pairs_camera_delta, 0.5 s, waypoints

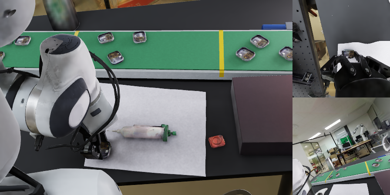R -113 124 868, 10 64 76, 12 -77 63, 46. Camera 748, -11 -64 -76

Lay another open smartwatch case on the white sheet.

position x=+0 y=+0 z=+0 rotation rx=-0.3 ry=+0.2 rz=-0.1 grip=+15
